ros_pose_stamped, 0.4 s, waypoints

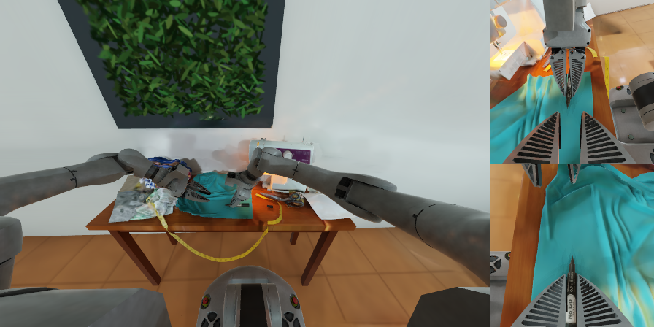R 400 94 41, 16 40 -90, 99 -2 16, 14. L 372 211 121, 17 -72 -68, -98 -4 -21, 31. Base. Camera -119 27 593, 86 0 -50, 0 -100 0
right_pose: {position: {x: 0.4003, y: 0.0942, z: 0.0408}, orientation: {x: -0.684, y: -0.695, z: -0.204, w: 0.086}}
right_gripper: {position: 0.0138}
left_pose: {position: {x: 0.3721, y: 0.2108, z: 0.1213}, orientation: {x: 0.630, y: -0.664, z: 0.347, w: 0.202}}
left_gripper: {position: 0.0307}
base: {forward: 0.0000, left: 0.0000, turn_left: 0.000}

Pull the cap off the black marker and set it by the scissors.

right_pose: {position: {x: 0.3990, y: 0.1006, z: 0.0264}, orientation: {x: -0.684, y: -0.695, z: -0.203, w: 0.087}}
right_gripper: {position: 0.0000}
left_pose: {position: {x: 0.3714, y: 0.2149, z: 0.1216}, orientation: {x: 0.630, y: -0.664, z: 0.348, w: 0.200}}
left_gripper: {position: 0.0318}
